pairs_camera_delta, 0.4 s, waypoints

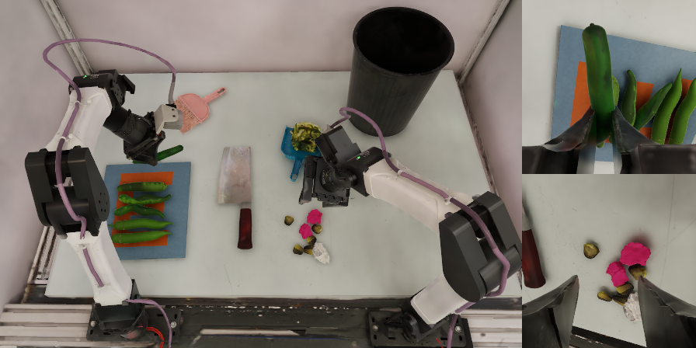R 124 60 982, -26 15 95, 96 17 24, 54. L -258 -39 1006, 52 41 75, 22 78 -58, 11. Camera 968, -2 -51 -86

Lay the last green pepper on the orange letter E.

R: position x=+9 y=+14 z=+21 rotation rx=-4.7 ry=+12.6 rz=-0.9 grip=+1 | L: position x=-40 y=+18 z=+27 rotation rx=-0.5 ry=-5.7 rz=+9.2 grip=-11
